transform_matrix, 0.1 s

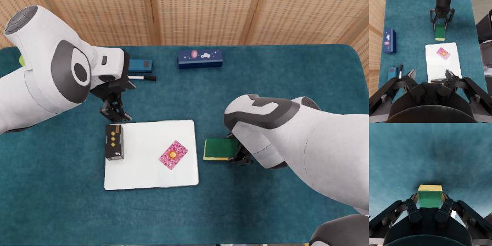R 459 -170 28, -1 38 -93, -100 -2 0, 67. L 521 134 209, 1 -37 -93, -100 -1 0, 85. Camera 213 -19 857, 37 0 -93, 4 -100 1
right matrix: 0.015 -1.000 -0.010 0.459 -0.925 -0.018 0.379 -0.170 -0.379 0.004 -0.926 0.028; gripper: 0.067
left matrix: 0.008 -1.000 0.008 0.521 -0.928 -0.010 -0.373 0.134 0.373 -0.005 -0.928 0.209; gripper: 0.085

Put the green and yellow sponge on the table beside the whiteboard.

right matrix: 0.017 -1.000 -0.013 0.458 -0.926 -0.020 0.377 -0.173 -0.377 0.005 -0.926 0.036; gripper: 0.085
